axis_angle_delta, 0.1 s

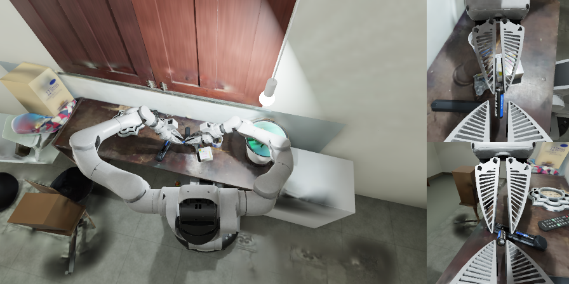R 490 118 162, -8 86 -50, 100 9 0, 13. L 488 162 175, 4 -49 -87, -100 -6 -1, 25. Camera -200 -41 1403, 49 0 -87, 2 -100 1

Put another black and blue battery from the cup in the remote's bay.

right position: 0.0 0.0 0.0; rotation: -0.46 0.89 0.01 0.1; gripper: 0.9
left position: 0.0 -0.9 -1.0; rotation: -0.24 -0.56 -0.79 0.9; gripper: 2.6
